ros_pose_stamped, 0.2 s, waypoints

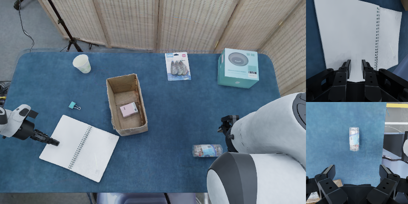R 331 -251 319, 1 0 -100, -100 0 -1, 85. L 390 383 42, -25 -56 -78, -31 -72 62, 22. Camera 267 -33 863, 35 -2 -94, -1 -100 2
right_pose: {position: {x: 0.3315, y: -0.2507, z: 0.3188}, orientation: {x: -0.706, y: 0.708, z: -0.003, w: 0.001}}
right_gripper: {position: 0.0849}
left_pose: {position: {x: 0.3900, y: 0.3828, z: 0.0423}, orientation: {x: 0.925, y: -0.192, z: -0.071, w: 0.320}}
left_gripper: {position: 0.0221}

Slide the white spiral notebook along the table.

left_pose: {position: {x: 0.3951, y: 0.3908, z: 0.0247}, orientation: {x: 0.926, y: -0.196, z: -0.067, w: 0.317}}
left_gripper: {position: 0.0223}
